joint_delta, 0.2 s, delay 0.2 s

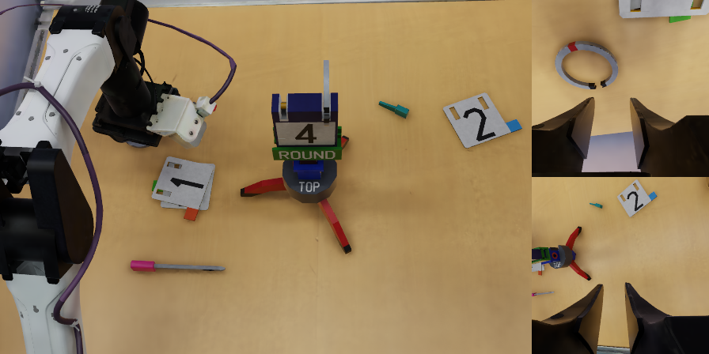R joints 0 67 85 -57 -8 24, 298 -260 312, 75 15 -64, -15 -91 -39, 24. L joints -3 133 119 -76 0 102, 464 320 60, 0 0 -100, -97 25 0, 39. Camera 2 -2 854, 43 12 -90, 6 -99 -10

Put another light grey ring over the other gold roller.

R500500500500500500501 L501500506493503497501
